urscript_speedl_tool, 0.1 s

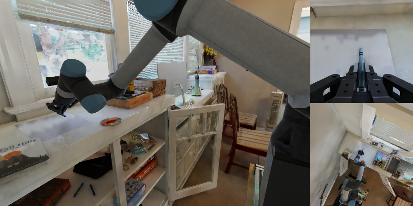R -445 215 660, -58 68 45, 61 0 79, 7. Camera 270, -1 28 96, 100 4 0

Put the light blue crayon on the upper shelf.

speedl(in_tool([0.000, 0.000, 0.000, 0.00, 0.00, 0.00]), a=5)
rq_move(255)
